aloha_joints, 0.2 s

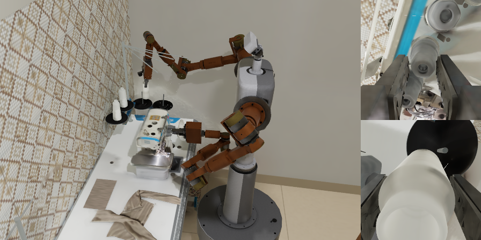R joints 160 -75 -89 -76 33 134 9, 580 -295 303, 13 10 -99, 29 -96 -6, 36. L joints 44 106 12 -90 43 122 -32, 355 21 192, 100 0 -1, -1 -37 -93, 17. Camera 111 1553 1330, 11 -82 -56, -99 -14 0
[0.771, 1.844, 0.208, -1.574, 0.752, 2.132, -0.560, 0.20, 2.786, -1.311, -1.559, -1.332, 0.573, 2.336, 0.152, 0.43]

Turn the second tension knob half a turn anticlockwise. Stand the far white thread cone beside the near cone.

[0.846, 1.841, 0.145, -1.558, 0.858, 2.065, -0.941, 0.17, 2.839, -1.313, -1.542, -1.318, 0.562, 2.381, 0.150, 0.40]
